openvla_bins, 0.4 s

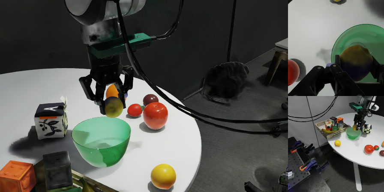R -78 29 901, 14 95 29, -84 27 -48, 52. Camera 576, 0 -89 -45

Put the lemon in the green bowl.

122 169 133 127 130 128 33
